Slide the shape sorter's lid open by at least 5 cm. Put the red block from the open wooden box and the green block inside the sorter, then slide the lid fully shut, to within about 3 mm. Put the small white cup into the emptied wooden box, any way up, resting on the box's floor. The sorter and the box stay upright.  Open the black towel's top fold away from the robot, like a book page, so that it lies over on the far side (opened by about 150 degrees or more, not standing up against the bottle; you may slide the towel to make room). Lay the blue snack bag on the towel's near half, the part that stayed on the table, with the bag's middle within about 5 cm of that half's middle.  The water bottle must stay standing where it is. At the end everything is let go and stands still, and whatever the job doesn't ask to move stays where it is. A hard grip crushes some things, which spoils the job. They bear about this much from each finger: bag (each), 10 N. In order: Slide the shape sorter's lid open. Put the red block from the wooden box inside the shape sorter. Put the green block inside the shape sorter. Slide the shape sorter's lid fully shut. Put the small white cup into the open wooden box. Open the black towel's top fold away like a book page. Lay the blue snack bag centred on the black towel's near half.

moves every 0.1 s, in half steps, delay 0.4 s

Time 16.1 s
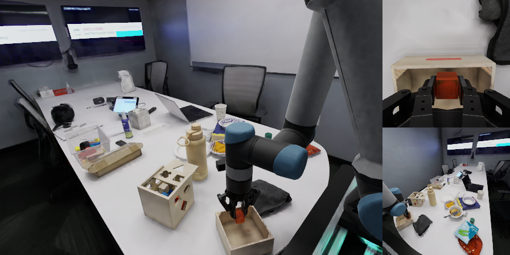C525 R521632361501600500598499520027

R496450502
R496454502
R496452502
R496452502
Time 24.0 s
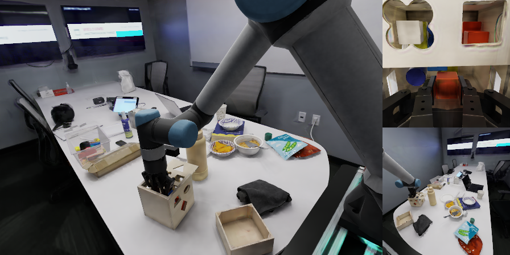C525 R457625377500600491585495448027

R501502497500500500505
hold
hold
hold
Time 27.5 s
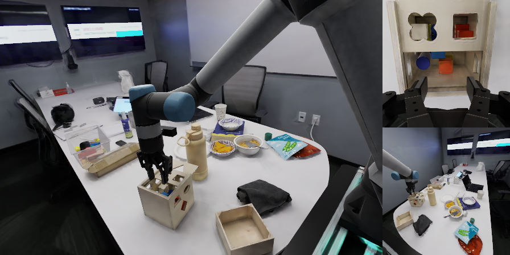C525 R457606378501600491585494448050

R499496503
hold
hold
hold
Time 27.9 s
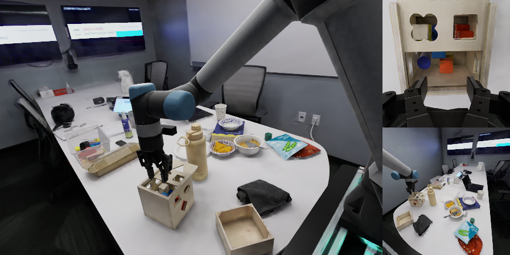C525 R457605378501600491585494448051

hold
R515494504
R553474515500498500500
R608448530500496500500
R671426537501494502500
R722414535501492502500
R752418522501490502500
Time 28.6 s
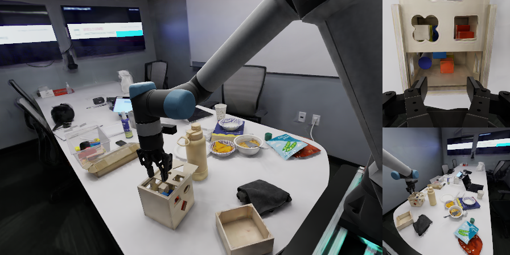C525 R457604379501600491585495448051

R703440511501492502500
R697456494503492501500
R672472483503494501500
R643482481
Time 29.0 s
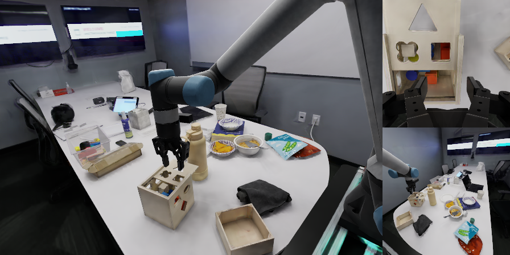C525 R475595383500600492587496450051

R602492482
R564498486
R535502491
R519502494
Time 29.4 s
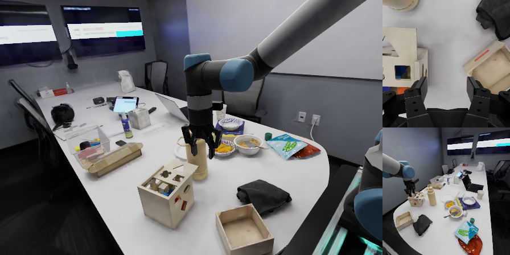C525 R499588384499600493588498453051

R509504496
R505504498
hold
hold
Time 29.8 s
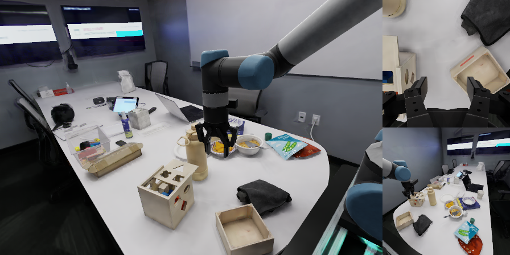C525 R508587382499600493589498454051

hold
R498500510500498500500
R497504537500496500500
R498506578501492502500
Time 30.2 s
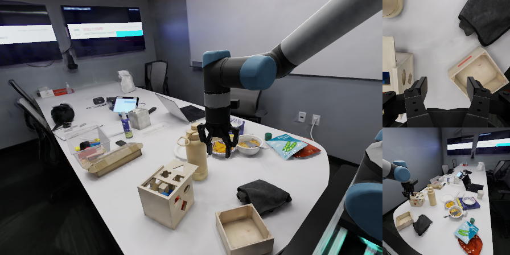C525 R509588382499600493589498454051

R504512630501490502500
R514520685503486503500
R533532736503482503500
R530528695503484503500
R553538727503482503500
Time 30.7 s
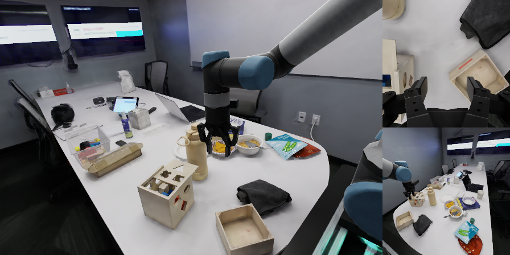C525 R510588385499600493589497455051

R581550755505480502500
R571544709505484502500
R606558742505482502500
R586546679505486502500
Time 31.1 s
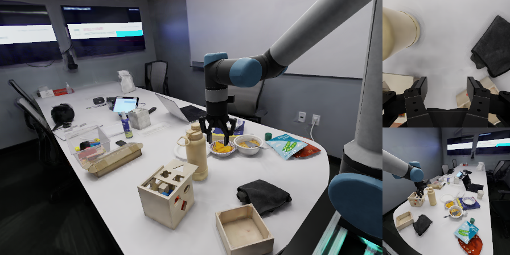C525 R512591408499600494592499461051

R623562712505482502500
R665580737505480502500
R641568695504482500500
R682584712504480500500
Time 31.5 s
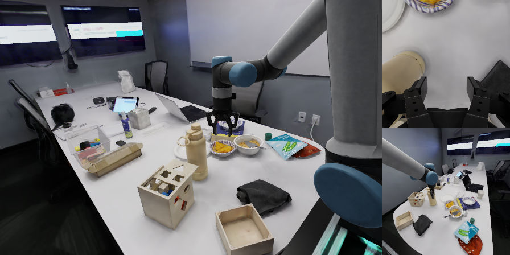C525 R521597435498600495595500468051

R639564652504486498500
R677580666504484498500
R710594668504482498500
R676578635504484498500
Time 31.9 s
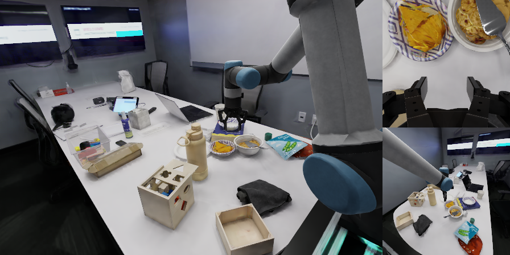C525 R537605461498600497597501475051

R699588633504484498500
R704590620504484498500
R707592608504484498500
R691586591502486499500
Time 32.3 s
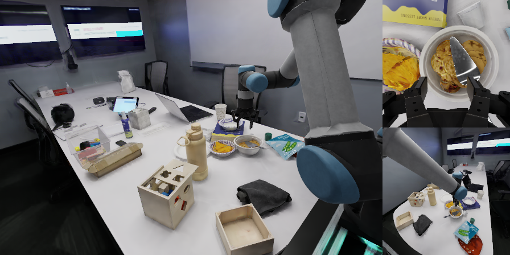C525 R558614481499600498598501482051

R651568565502488499500
R600546542502492499500
R560528525
R531514515
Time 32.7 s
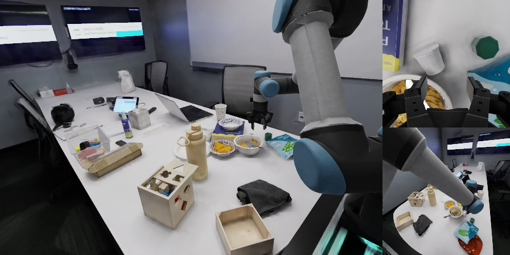C525 R582625495500600499599500489051

R515508509
R507504506
R502502505
hold
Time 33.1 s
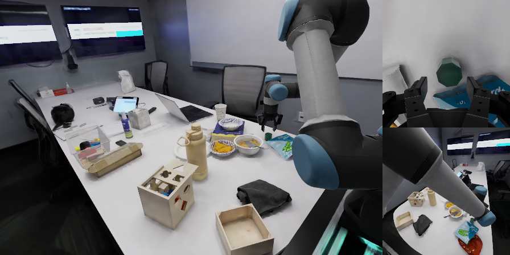C525 R596631501500600500600500493051

hold
hold
hold
hold
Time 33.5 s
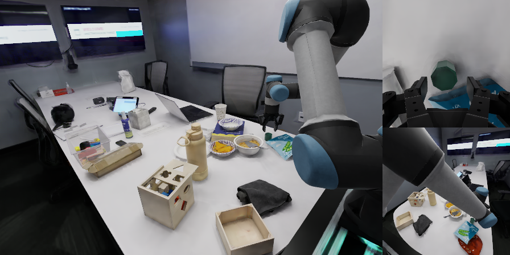C525 R598632502500600500600500493051

R497506497500490500500
R494512496500478500500
R493518494500466500500
R491524495500458500500
R493532494498466501500
R494540496498476501500
R496542495498486501500
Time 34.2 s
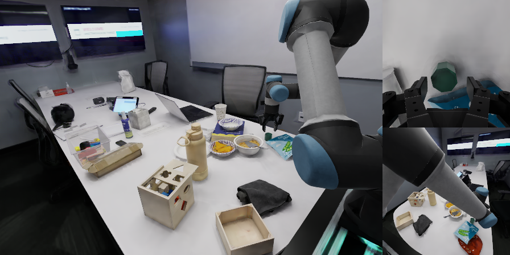C525 R598632502500600500600500496051

R497540497500492500500
R497536499
R497530499
R497528499
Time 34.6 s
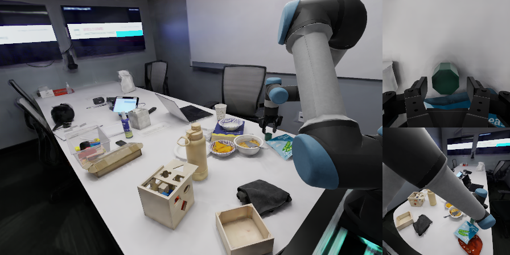C525 R597635502500600500599500510051

R497522497
R498516496
R498510496498500501472
R499506498498500501472
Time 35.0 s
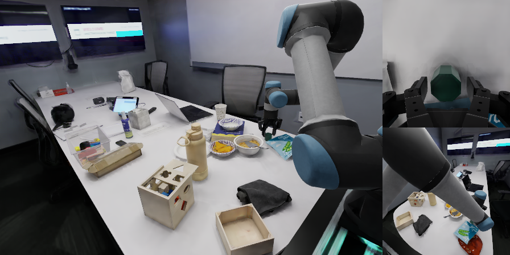C525 R597640502500600500599500513051

R499504498498500501472
hold
R499502498500500500486
R499502498500500500488
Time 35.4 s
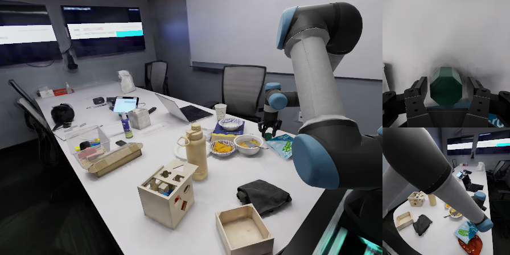C525 R597642502500600500599500513051

R499502498500500500488
R499502498500500500488
hold
hold
